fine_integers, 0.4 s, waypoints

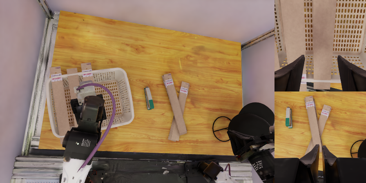R 225 -213 363, 80 4 -60, 7 -100 2, 4. L 318 260 162, 51 10 -85, 19 -98 -1, 56. Camera 302 198 827, 13 -19 -97, -2 -98 19
22527,-21276,36340,-27951,-1050,-13934,415,31756,26025,16213,-29565,-2775,-8281,5638

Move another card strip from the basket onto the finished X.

22526,-21280,36336,-27952,-1043,-13963,432,32109,25785,15537,-29661,-2601,-8374,5716
